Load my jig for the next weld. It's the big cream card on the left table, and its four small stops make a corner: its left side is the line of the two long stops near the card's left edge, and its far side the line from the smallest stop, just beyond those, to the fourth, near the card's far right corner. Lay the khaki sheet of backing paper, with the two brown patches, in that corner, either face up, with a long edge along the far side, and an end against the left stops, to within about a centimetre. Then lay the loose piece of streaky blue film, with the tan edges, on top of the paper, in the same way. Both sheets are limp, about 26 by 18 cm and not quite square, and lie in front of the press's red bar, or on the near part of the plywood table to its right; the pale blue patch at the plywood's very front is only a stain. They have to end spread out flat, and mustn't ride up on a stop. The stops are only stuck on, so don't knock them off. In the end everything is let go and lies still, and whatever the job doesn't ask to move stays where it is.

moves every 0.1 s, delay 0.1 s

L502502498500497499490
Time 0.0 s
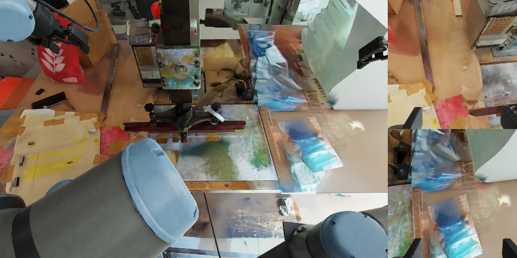C553 R618583364508589545599498486088 L411585389508589545600496491087

L504503497500494498490
L509508492499487497476
L512511489499482496486
L519518483499474494473
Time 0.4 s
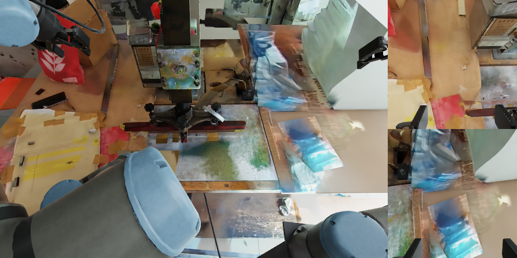C553 R618583364508589545599498486088 L414588386505589545600492505063

L522521480499470493486
L527525476498464492477
L528527474498460491490
L530528472498457490491
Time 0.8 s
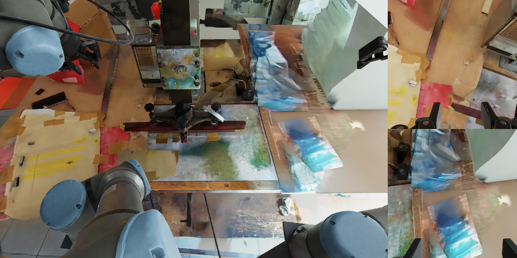C553 R618583364508589545599498486088 L423596378494590543587484546040

L530528472498457490500
L530527472498458490500
L530528473498458490500
L530529472498458490500
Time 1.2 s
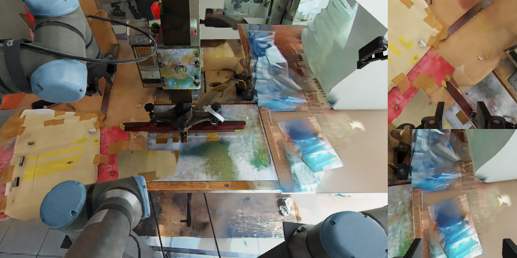C553 R618583364508589545599498486088 L434606368485592535548476584040

L531529472498458490500
L531529472498458490500
L531529473498458490500
L531529475497458490500
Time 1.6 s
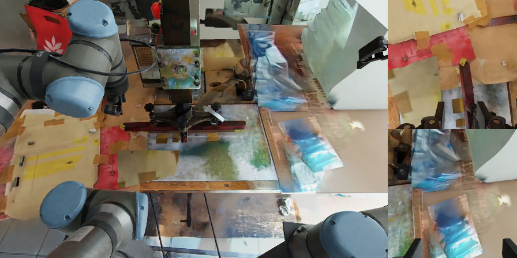C553 R618583364508589545599498486088 L445617358481595523495476597040

L532529477498458490500
L534530481498458490500
L535531483498458490500
L537531487497458490500
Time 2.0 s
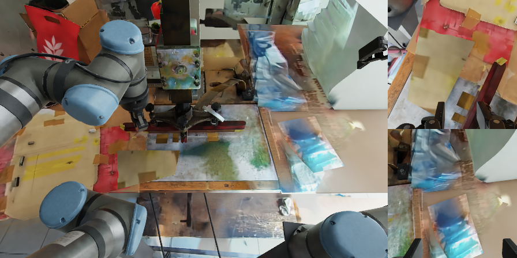C553 R618583364508589545599498486088 L457627351484598511443482580040

L538532489498458490500
L537533492498460491500
L535534493498463491500
L529533494498469492500
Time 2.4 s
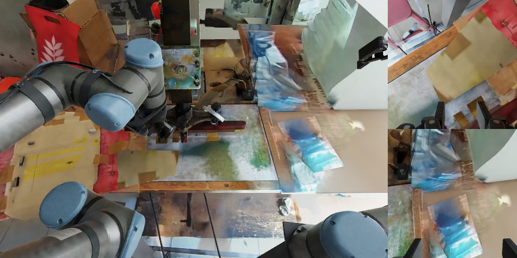C553 R618583364508589545599498486088 L470639347493600502410493542040

L525532494499474493500
L516527496499482496500
L512524497499486497500
L505516499499493498500
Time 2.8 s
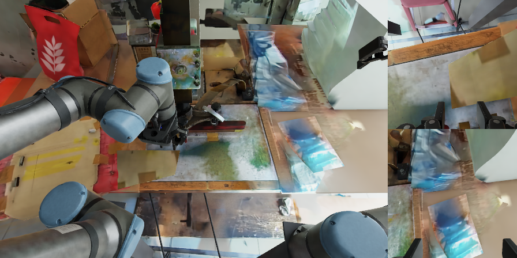C553 R618583364508589545599498486088 L477649346499600500401499517040

L503512499500496499500
L500505500
L500503500
hold
